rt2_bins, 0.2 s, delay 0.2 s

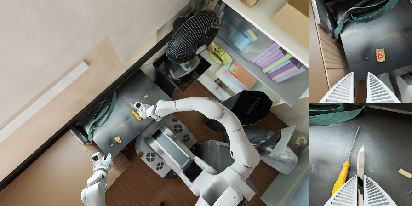R 658 -34 36, 41 10 -91, 24 -97 1, 11. L 557 349 146, 30 -9 -95, -30 -95 -1, 27. Camera 415 35 1300, 15 -15 -98, -70 -71 0

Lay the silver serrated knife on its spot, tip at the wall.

0 128 128 135 128 128 128 238 128 128 128 128 128 128 193
